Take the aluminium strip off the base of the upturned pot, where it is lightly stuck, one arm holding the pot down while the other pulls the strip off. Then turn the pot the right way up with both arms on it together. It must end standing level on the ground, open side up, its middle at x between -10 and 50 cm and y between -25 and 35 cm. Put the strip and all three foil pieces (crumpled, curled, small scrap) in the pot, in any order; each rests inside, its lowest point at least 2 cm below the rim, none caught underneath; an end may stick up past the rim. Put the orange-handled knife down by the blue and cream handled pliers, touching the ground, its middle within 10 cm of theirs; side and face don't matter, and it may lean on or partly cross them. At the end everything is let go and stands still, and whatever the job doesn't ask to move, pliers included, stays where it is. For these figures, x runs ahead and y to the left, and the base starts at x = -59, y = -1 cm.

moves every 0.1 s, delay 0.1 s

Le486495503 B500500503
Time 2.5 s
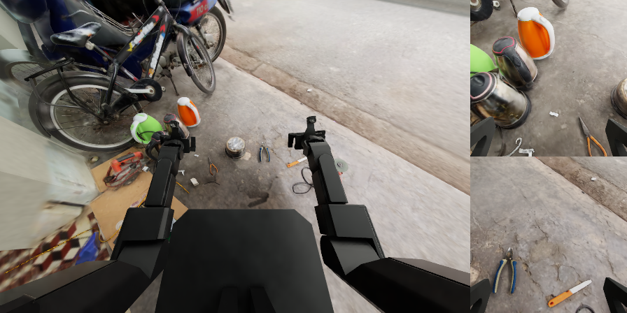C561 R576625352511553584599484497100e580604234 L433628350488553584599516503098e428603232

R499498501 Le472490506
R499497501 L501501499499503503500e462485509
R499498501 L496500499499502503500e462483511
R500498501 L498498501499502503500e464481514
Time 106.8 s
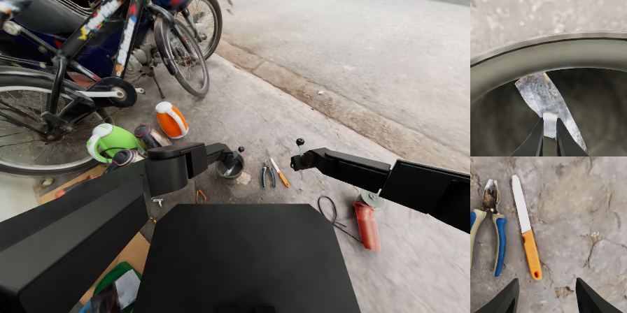C561 R575653323496597525598499518050e621563267 L491682337512599508558500418011e451576294

L511498502
L509498502
L505498503
L500499503
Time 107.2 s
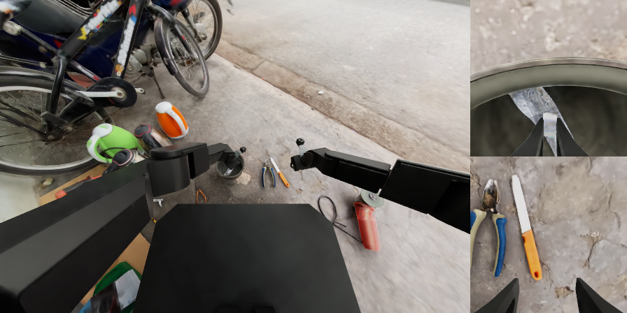C561 R575653323496597525598499518050e621563267 L493681337513599508557499418011e453576294

L499500502
hold
hold
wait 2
L501499501500500500518
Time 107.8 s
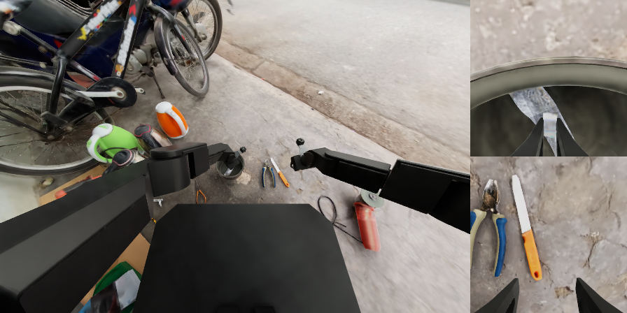C561 R575653323496597525598499518050e621563267 L493682337513599508557499418011e453576294

L500499501500500500518
L501486501500501500513
L500474501
L503455503501504498500
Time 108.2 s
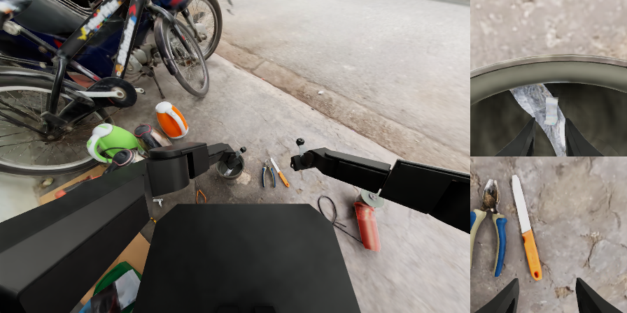C561 R575653323496597525598499518050e621563267 L494678336510599507556501417025e448575295

L500444504500504498500
L491445496501506497500
L482452488501508497500
L470476478500507499500
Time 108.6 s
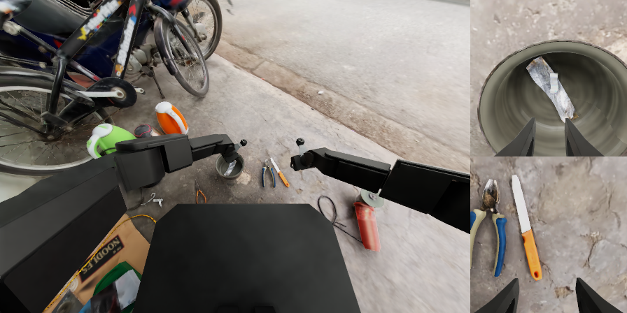C561 R575653323496597525598499518050e621563267 L490661336509599507551501414025e433570296

L466492479500505500500
L468500477499505500500
L478502481499503500500
L475505480498502501500
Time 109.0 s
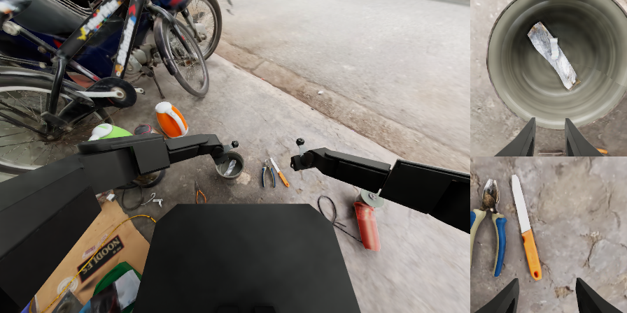C561 R575653323496597525598499518050e621563267 L479656331510599507545502411025e418566293

L472506476498504501500
L462507473498504502500
L469507479498502502500
L473506480499503501500
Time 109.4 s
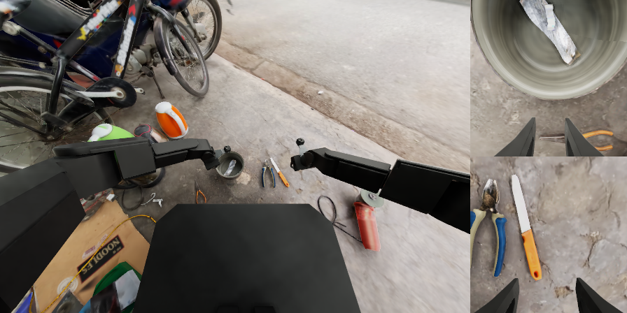C561 R575653323496597525598499519050e621563267 L467658324508600505541502409025e409564289

L473506479499504500500
L463507473498504501500
L468508479498501503500
L472507479498502502505
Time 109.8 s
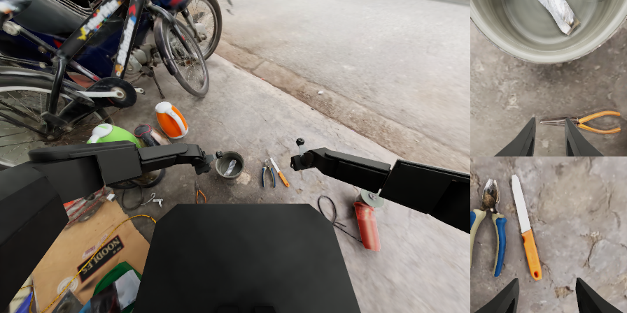C561 R575653323496597525598499519050e621563267 L457659318507600505536502407025e402561285

L474507479498504500505
L463509474498504501500
L466508480498501503500
L471508479498501502500
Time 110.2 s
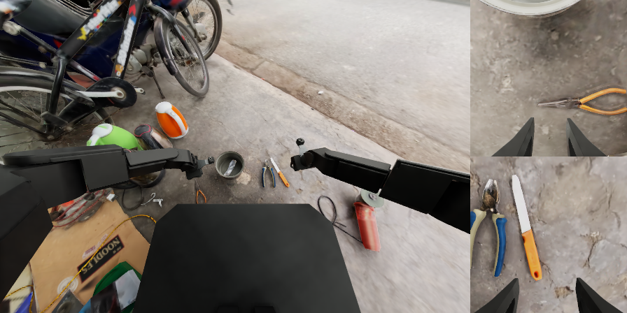C561 R575653323496597525598499518050e621563267 L447661313506600504532502405028e397559281

L473507479499503500500
L462509474498503502500
L467508479497501503500
L472508480498502502505
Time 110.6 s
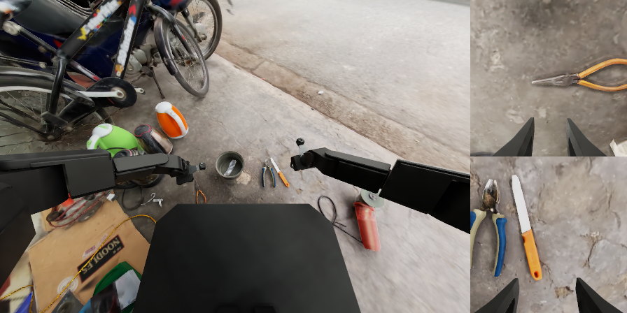C561 R575653323496597525598499519050e621563267 L437663307506600503527502404028e392557277

L470508481499503501505
L459509474498503503500
L466508479498501503500
L470507480498501502500
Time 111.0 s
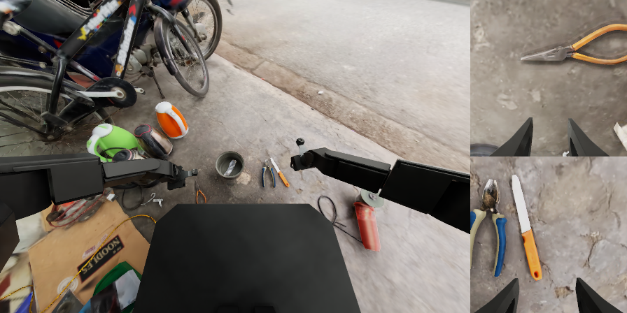C561 R575653323496597525598499519050e621563267 L428665302506600503522502402030e388555274

L468508480498502501500
L456510475498502503500
L462509480498500504500
L466507480498500504505
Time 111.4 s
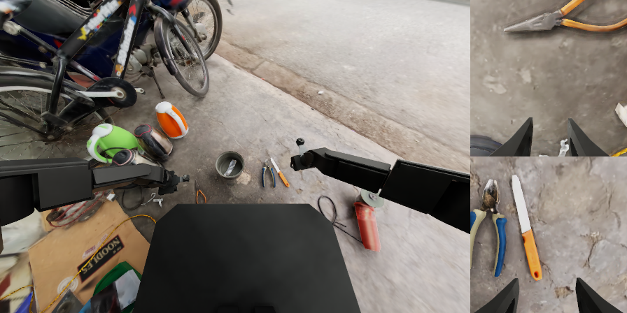C561 R575653323496597525598499518050e621563267 L420667298506600503517502401030e385553272

L467507481499502502505
L457509475498503503500
L463508478497500504500
L465507479498500504500
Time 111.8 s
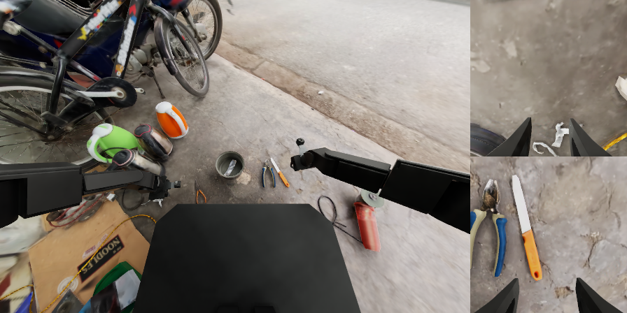C561 R575653323496597525598499518050e621563267 L410669293505600502512502401033e383552269

L467508481499502502500
L458509476498503503500
L457515478498501504505
L464517485498499503505
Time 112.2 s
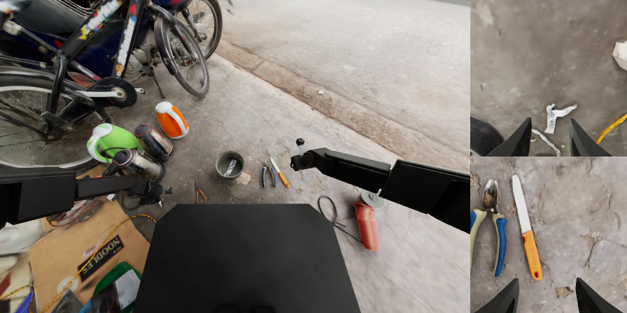C561 R575653323496597525598499518050e621563267 L399673287504600501508501400034e382552267

L472518489498500503500
L483513493
L496514497
L499515498
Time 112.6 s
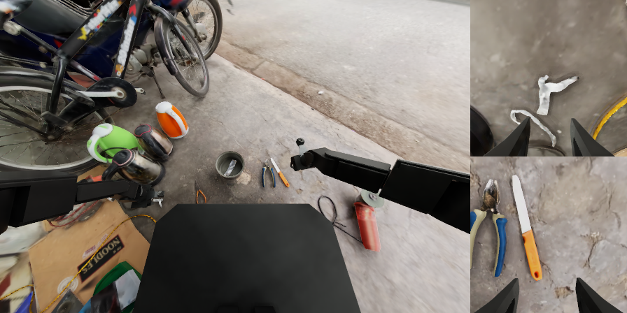C561 R575653323496597525598499518050e621563267 L391677286502600501508501400035e382554267

L496515497
L495513495
L495511495
L496511496
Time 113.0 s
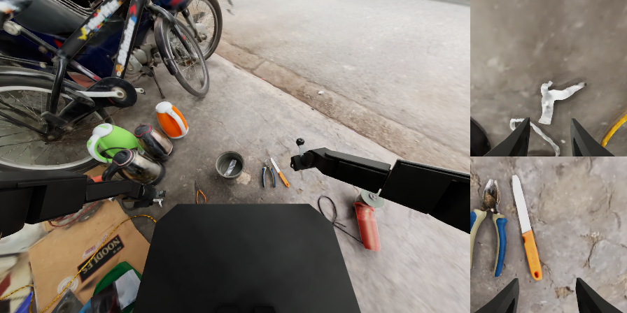C561 R575653323496597525598499518050e621563267 L390681287502600501508500400035e385558268

L498511497
L497511496
L498509495
L498506494
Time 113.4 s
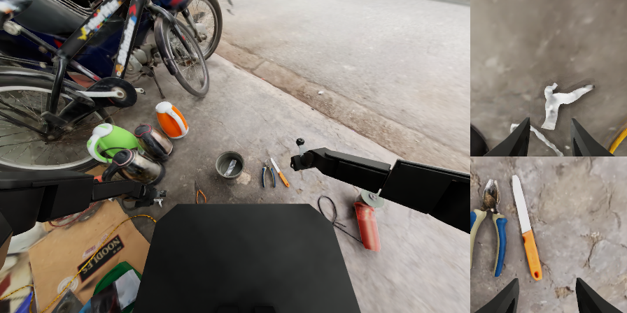C561 R575653323496597525598499518050e621563267 L390683288502600501508501400035e387560269

L499504494
L500504494
L500504494
L501504495
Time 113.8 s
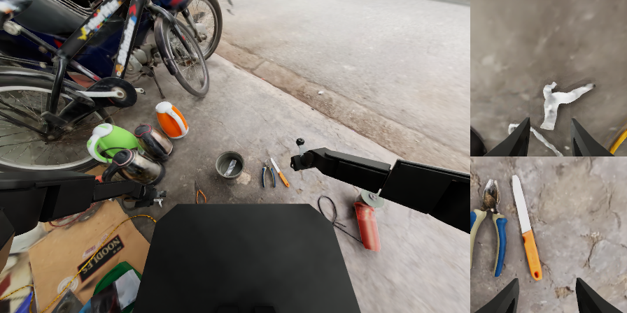C561 R575653323496597525598499518050e621563267 L389684287501600500508500400035e388561269

L501502498
hold
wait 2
L500503501
L500505501
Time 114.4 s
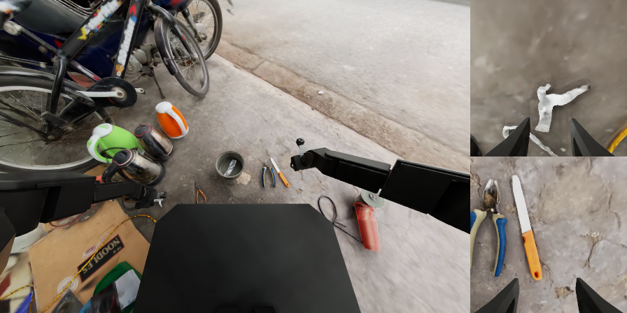C561 R575653323496597525598499518050e621563267 L389684286502600500508500400035e388561269

L500507502501500501500
L499507501
L499507500
L499506502
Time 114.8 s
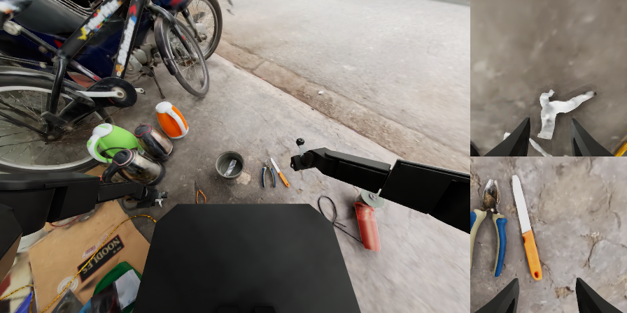C561 R575653323496597525598499518050e621563267 L390687287501600501508501400035e390563270

L499506501
L499505500
L498504498
L498502499
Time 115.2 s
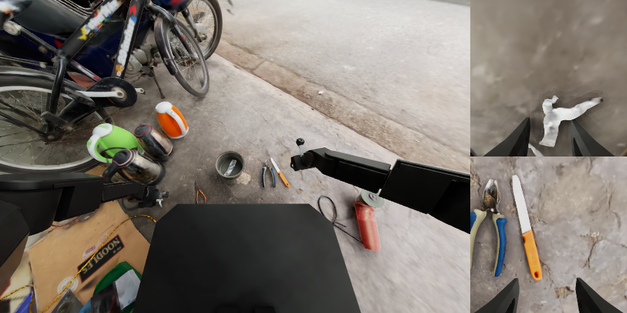C561 R575653323496597525598499518050e621563267 L390688287501600501508501400035e391564270

L498502499500500501495
L498502499500500501495
L498502499500500501495
L498502500500500501494
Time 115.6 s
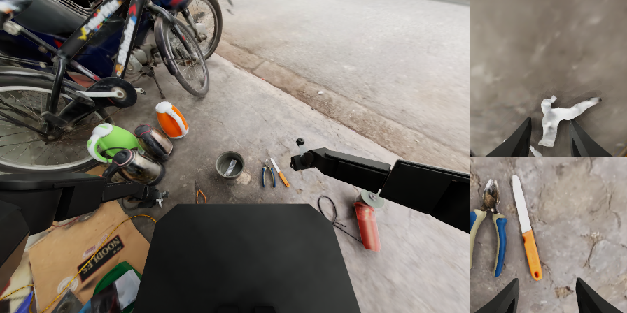C561 R575653323496597525598499518050e621563267 L390688287502600500508500400033e391565270

L499502500500500501495
L498502500500500501495
L499502500500500500491
L499502500500500500495
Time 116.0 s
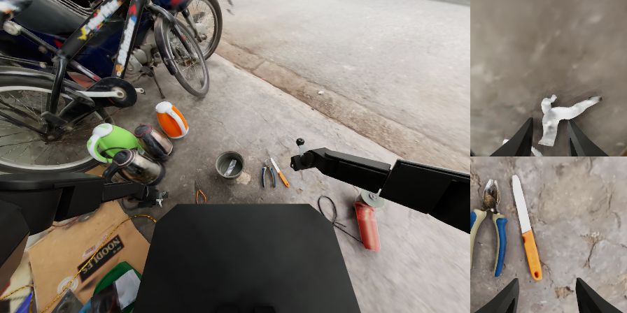C561 R575653323496597525598499518050e621563267 L390688287501600500508500400028e391565270

L499502500500501501492
L500502499500501501495
L500502499500500500495
L500499500e501502500
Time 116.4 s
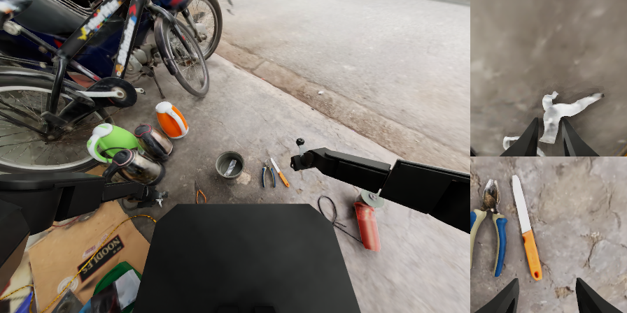C561 R575653323496597525598499518050e621563267 L389688287500600500508500400020e391565270

hold
hold
L500499500500500500495
L499499500500500500495
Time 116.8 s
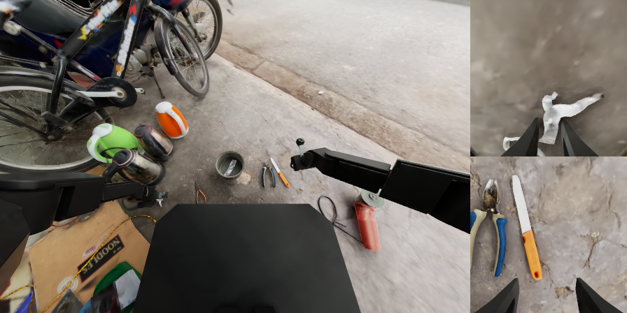C561 R575653323496597525598499518050e621563267 L389688287500600501508500400019e391564270

L499499500500500500491
L500499500500500500492
L500498500500500500493
L501498500500500500494
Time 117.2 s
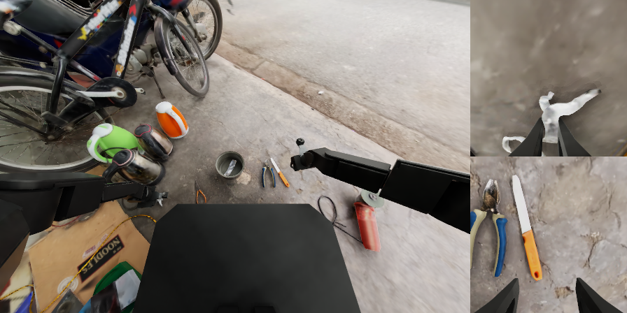C561 R575653323496597525598499518050e621563267 L389688287500600500507500400012e391564270

L501498501501500499495
L502499501501500499495
L503499501500499499506
L503499501
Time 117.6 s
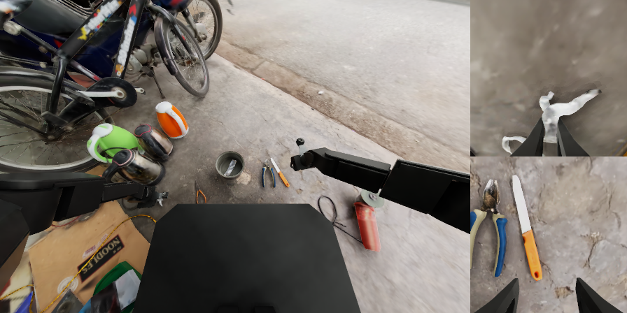C561 R575653323496597525598499518050e621563267 L389688287499600500507501400011e391564270

L502499502
L502499502
hold
hold
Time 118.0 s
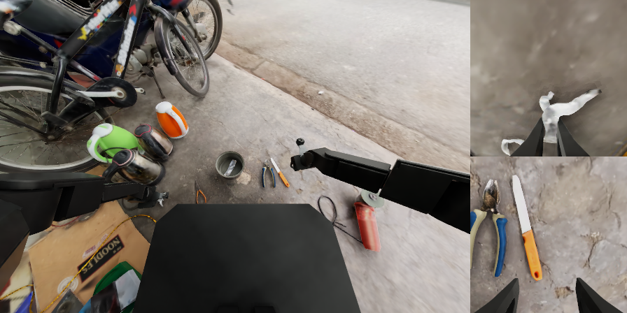C561 R575653323496597525598499518050e621563267 L390688287500600500507500400011e391564270

hold
L498500500
L497500501
L497500501
L497500501
L497500501
L498500501
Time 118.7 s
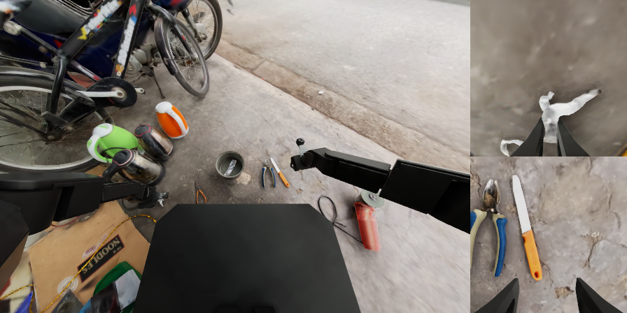C561 R575653323496597525598499518050e621563267 L390688287500600500507500400011e391564270

L499501501
hold
L499501500501500500514
L501500500501500500508
L500500499500500500505
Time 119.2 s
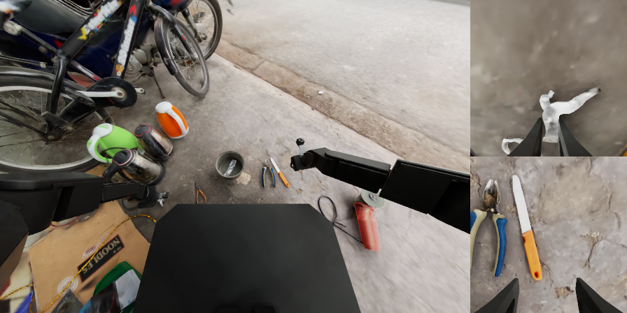C561 R575653323496597525598499518050e621563267 L389688287500600501508501400019e391564270

L502501498
L503502498
L503502499
L503501500500501500495
L502501500500501500495
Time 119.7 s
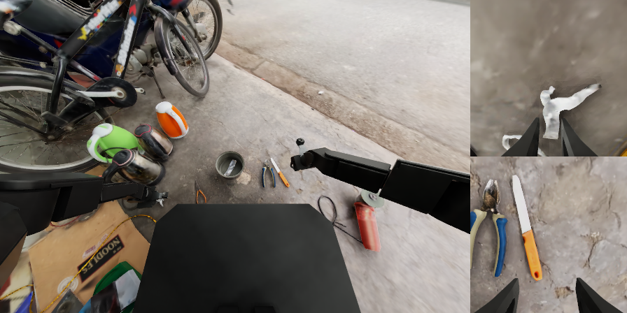C561 R575653323496597525598499518050e621563267 L389687287500600501508501400018e390564270

L502501499
hold
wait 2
L499501499500500500495
L499501499500500500495
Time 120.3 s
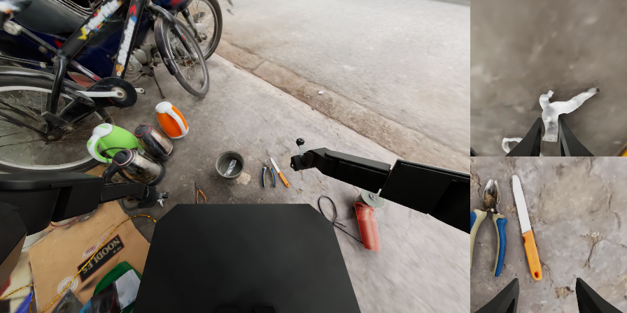C561 R575653323496597525598499518050e621563267 L390687287500600501508501400014e390564270

L499501500500500500493
L500501500500500500494
L499501500500500500495
L499501500500500500495
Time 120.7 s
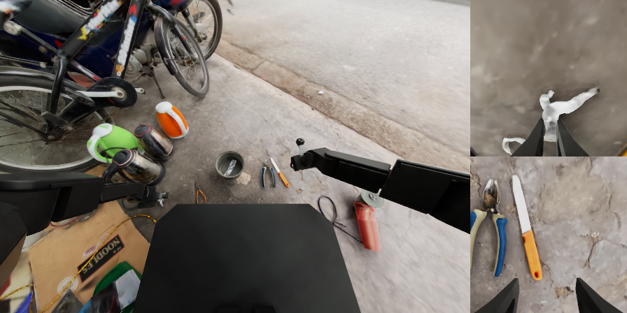C561 R575653323496597525598499518050e621563267 L390687287500600501508501400011e390564270

L499501500500500500495
L499501500500500500495
L499501500500500500506
hold
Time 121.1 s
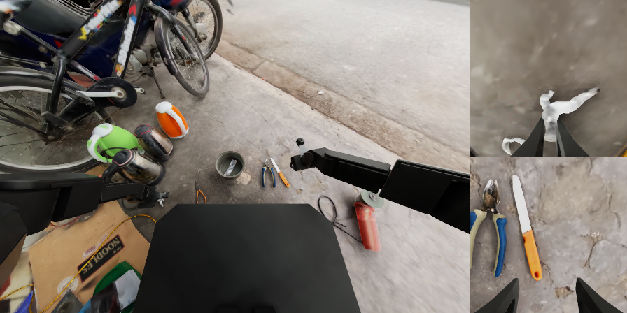C561 R575653323496597525598499518050e621563267 L390687287501600501508501400011e390564270

hold
hold
L501489499
L503477497
L513461501500499498500
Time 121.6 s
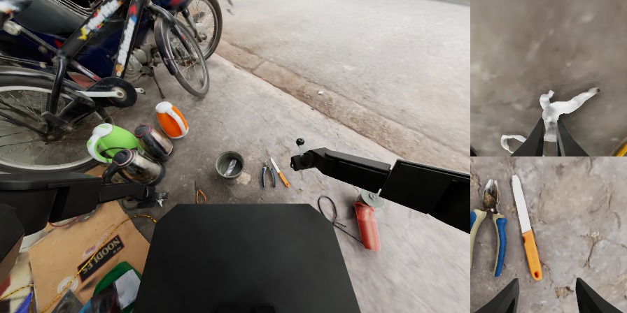C561 R575653323496597525598499518050e621563267 L389684285499600500507500400011e388560269

L525454509501498498500
L541466518502498495500
L549480521502498493500
L545489520501498495500
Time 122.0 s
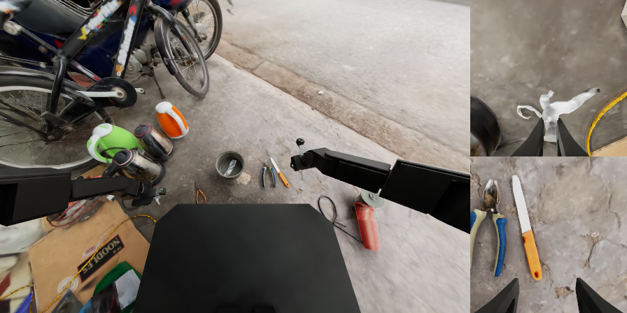C561 R575653323496597525598499518050e621563267 L396671288499600500512500401011e381551267

L534494516502499496500
L537495520502499496500
L540494519501498497500
L548491525502498496500
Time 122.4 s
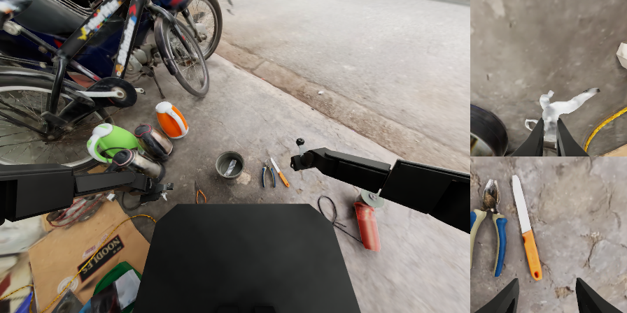C561 R575653323496597525598499518050e621563267 L404669291499600500516500401011e381550268

L539493520502500495500
L537493519502500496500
L536493518501498497500
L547491523502498495500
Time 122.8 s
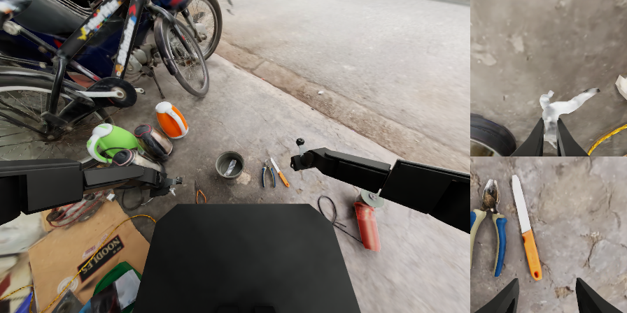C561 R575653323496597525598499518050e621563267 L414666296501600500519500402011e384552271

L539493520502499496500
L536492518502499496500
L536492518501498497500
L546490523502498496500
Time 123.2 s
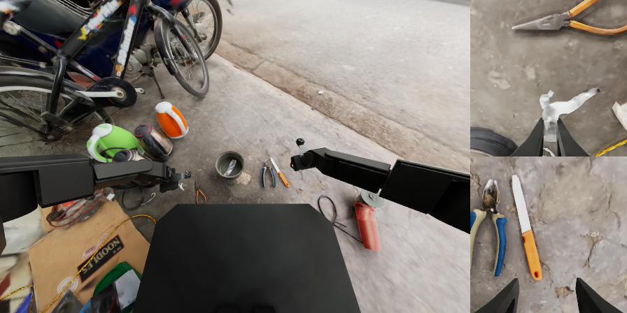C561 R575653323496597525598499518050e621563267 L425664302502600501523500403011e387553274

L539492519502499496500
L537491517501500496500
L535491517501498497500
L545489524502498496500
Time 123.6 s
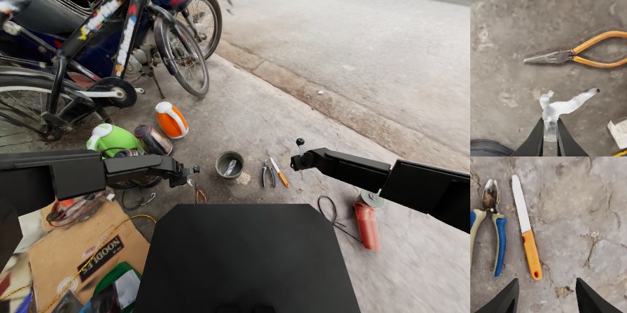C561 R575653323496597525598499518050e621563267 L435661307504600502527501404011e391555277

L538491517502499496500
L536492516502499496500
L536493516501498497500
L546492521501498496500
